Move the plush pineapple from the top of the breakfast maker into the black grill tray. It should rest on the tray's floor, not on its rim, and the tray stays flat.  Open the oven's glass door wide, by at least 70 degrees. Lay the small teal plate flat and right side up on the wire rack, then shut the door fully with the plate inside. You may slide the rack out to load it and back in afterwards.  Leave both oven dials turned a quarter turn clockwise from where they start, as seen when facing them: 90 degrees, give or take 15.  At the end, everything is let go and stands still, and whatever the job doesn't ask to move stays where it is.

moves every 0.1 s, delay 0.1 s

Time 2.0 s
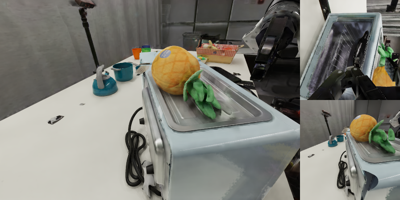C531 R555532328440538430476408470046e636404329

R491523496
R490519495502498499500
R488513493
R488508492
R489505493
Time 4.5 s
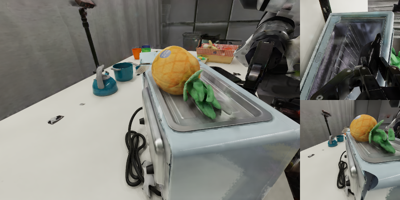C531 R548541321442538428476407470025e605409318

R500498500500500500475
R500498500500500500475
R500498500
R500498500
R500498500
R500498500
R504499501499501502490
R509500502499501504490
R518503503499501507490
R527507504498501510490
R534511505498501513490
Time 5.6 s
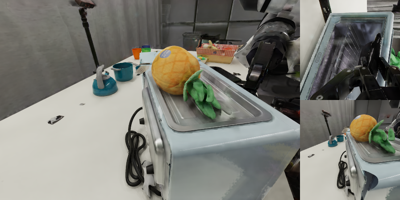C531 R549542321441536428478407471025e603411319

R538515505498501514490
R539520505498500514490
R539524505498500513490
R539523502498500509518
R541522499498499504518
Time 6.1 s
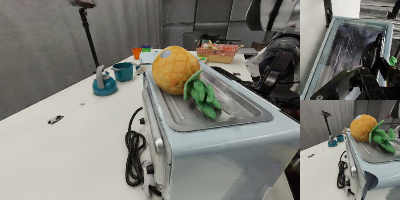C531 R559545323434524428495404473025e590420325

R538522497500499498535
R530519495501498496528e487517510
R521518492502497493535e493506499
R517519490503496490526
R514525489505496486529
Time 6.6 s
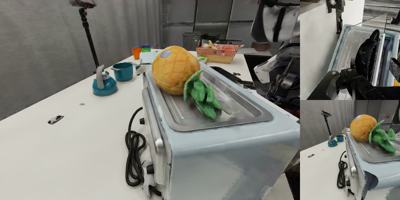C531 R568552324434526429493404471063e583428330

R511529487507496483519
R507531490507497481510
R504529493507499482500
R503520494505500487500
R503517496504501489500
